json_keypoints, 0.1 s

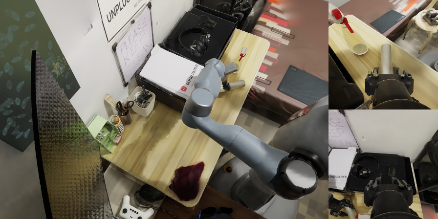R 671 -348 346, 55 26 -79, 43 -90 0, 40. L 462 -189 32, -11 -50 -86, -90 42 -14, 54. Camera 145 566 1141, 35 -30 -89, -65 -76 -1
{"right": {"points": [604.3, -379.8, 440.3, 657.8, -321.0, 345.4, 683.8, -375.1, 345.6]}, "left": {"points": [474.8, -128.3, 135.0, 428.7, -173.3, 27.2, 495.0, -204.5, 37.2]}}

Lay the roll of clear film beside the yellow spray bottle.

{"right": {"points": [604.3, -379.9, 440.2, 657.5, -320.6, 345.4, 684.0, -375.6, 345.5]}, "left": {"points": [474.9, -125.2, 139.2, 428.5, -169.7, 31.2, 495.8, -201.4, 41.4]}}
